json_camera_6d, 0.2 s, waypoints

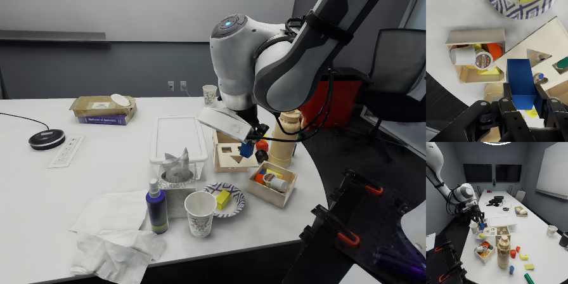R 101 -5 674, 21 59 78, -77 -38 50, 30. Camera 605, 4 -83 -56
{"arm": {"position": [0.101, -0.005, 0.674], "rotation": [-0.596, 0.708, -0.379, -0.774, -0.381, 0.505], "gripper": 0.030}}

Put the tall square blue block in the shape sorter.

{"arm": {"position": [0.087, -0.024, 0.708], "rotation": [-0.596, 0.717, -0.360, -0.769, -0.382, 0.512], "gripper": 0.000}}
